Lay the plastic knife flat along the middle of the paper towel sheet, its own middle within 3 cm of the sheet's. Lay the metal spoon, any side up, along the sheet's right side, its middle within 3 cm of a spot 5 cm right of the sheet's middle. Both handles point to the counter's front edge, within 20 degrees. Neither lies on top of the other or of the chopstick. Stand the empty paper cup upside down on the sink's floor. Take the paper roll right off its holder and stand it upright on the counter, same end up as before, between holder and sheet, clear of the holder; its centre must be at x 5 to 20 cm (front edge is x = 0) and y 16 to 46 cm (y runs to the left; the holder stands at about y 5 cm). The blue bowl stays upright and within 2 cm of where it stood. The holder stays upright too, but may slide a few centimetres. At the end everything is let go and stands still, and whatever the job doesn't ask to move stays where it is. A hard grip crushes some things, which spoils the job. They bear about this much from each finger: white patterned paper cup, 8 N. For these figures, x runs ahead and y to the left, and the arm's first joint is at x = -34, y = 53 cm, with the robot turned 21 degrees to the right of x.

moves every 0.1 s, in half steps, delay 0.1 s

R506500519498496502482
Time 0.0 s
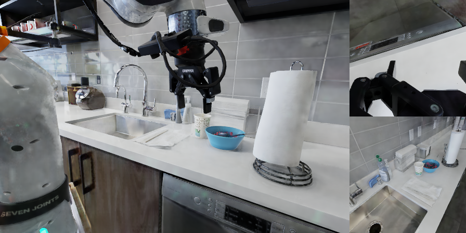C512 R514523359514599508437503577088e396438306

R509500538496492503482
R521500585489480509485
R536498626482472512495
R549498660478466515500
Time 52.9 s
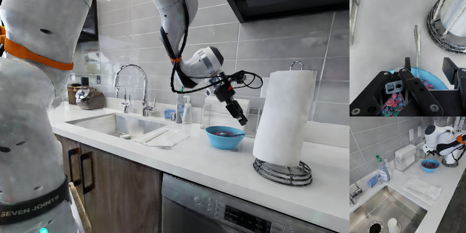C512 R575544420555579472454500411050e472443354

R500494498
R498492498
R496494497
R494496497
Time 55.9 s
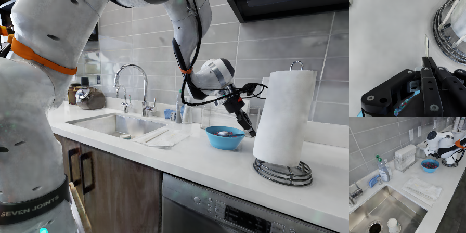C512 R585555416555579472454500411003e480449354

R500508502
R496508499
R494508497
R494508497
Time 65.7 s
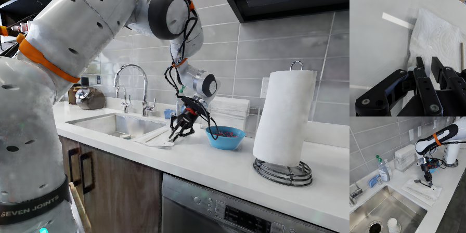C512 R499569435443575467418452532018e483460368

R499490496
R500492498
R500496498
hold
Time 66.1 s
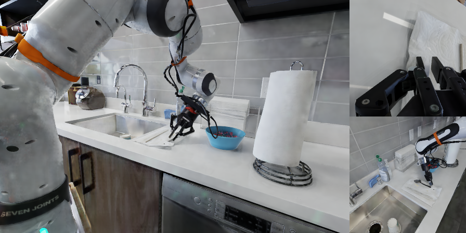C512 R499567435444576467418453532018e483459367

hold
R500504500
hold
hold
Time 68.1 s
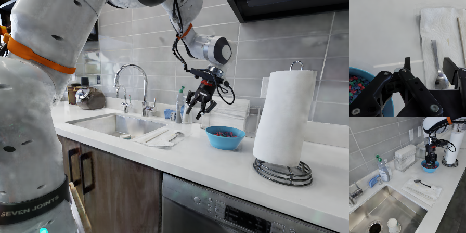C512 R524536433461591486426478564051e472445358

R565386436493568449500
R565386438493568449500
R567388436493568447500
R571388435491566446500
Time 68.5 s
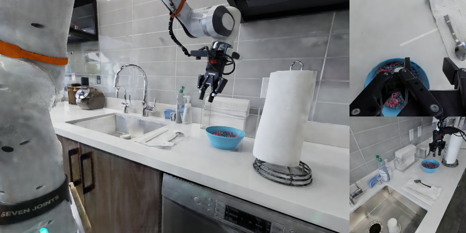C512 R536518426482598495450495586051e459436350

R573390433489566446500
R575390435489566446500
R579392436491566446500
R581392438491568446500
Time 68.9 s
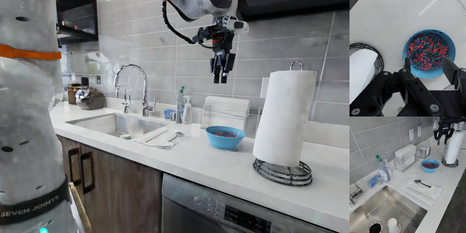C512 R549498417510599494486508599051e449431346

R594398432491568446500
R606402429491568446500
R629418422493564449500
R646434416494562451500
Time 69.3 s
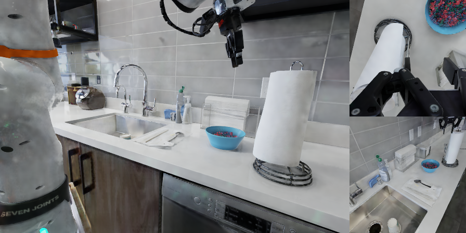C512 R562485408530594485517510598051e447430344

R661458412494558455500
R671476416495554459500
R661490428497546465500
R647496439496540469500
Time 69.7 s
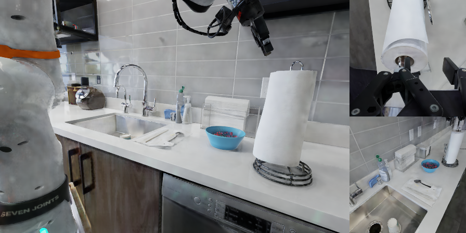C512 R583478393544586473545505589051e452432345

R614496459497530477500
R586494475498522484500
R556494491498512488500
R536492499497508492500
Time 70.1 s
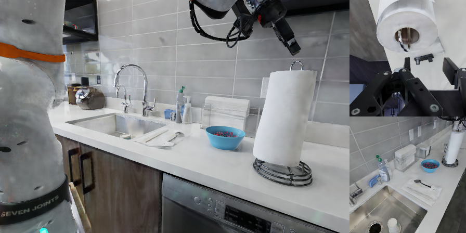C512 R595479387548582467556500583051e460435346

R524494501497504494500
R520494501497504496500
R518496500
R518498500
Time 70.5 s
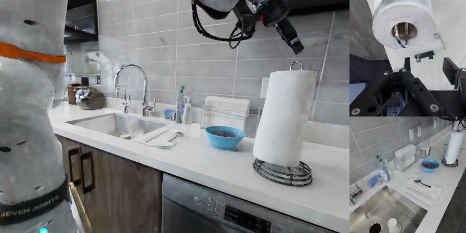C512 R596478387549581467557499582051e461435346

R516502502
R510504503
R503502504
hold
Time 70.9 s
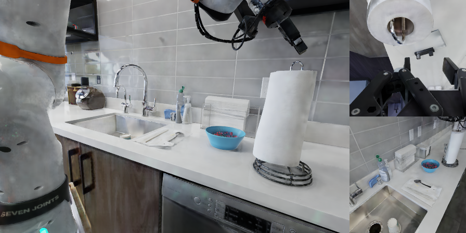C512 R599478388550580466558499582051e463436347

R494496499
R492496497
R494498497
R496500497
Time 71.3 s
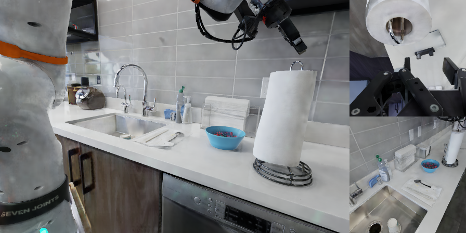C512 R599478388549580465558500581051e464437347

R496502497
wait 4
R494504499500490500500
R492506501500482500500
R485512506500460500500
R477516509500442500500
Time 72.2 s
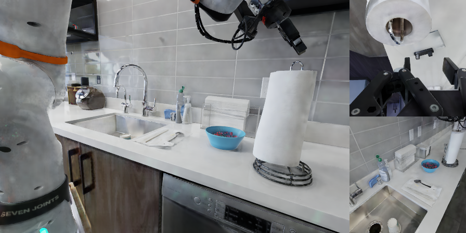C512 R599479390552579469550501587051e461435346

R465522507502430502500
R455522502502424502500
R452520500502430500500
R454518496502438498500
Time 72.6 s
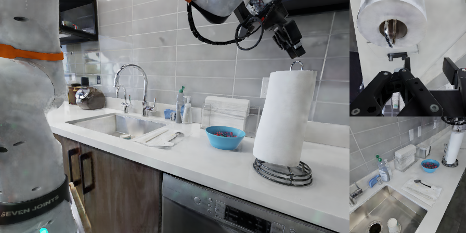C512 R597481392558580487520501598051e455432342

R461514493502456498500
R469510492502468498500
R479504491503480496500
R487500492503488496500
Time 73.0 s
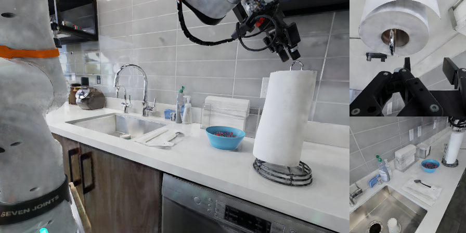C512 R593484393559581498502502600051e448430340

R491496491503492496500
R493496489504496497500
R495494489504496497500
R495494489504496499500
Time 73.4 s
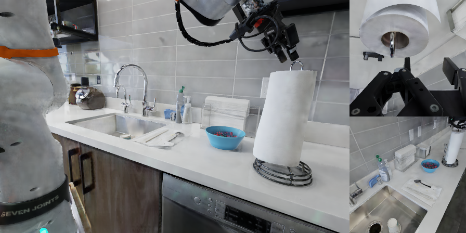C512 R593484393559580499500502600051e447430340

R495494489
R497496494
R496498497
hold
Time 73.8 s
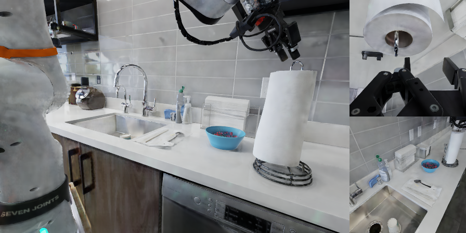C512 R592483391560580500499500600051e446429339

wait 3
R504500503
R504500503
R504500503
R504500503
R504500503
R504520501
R504536499
R504546497
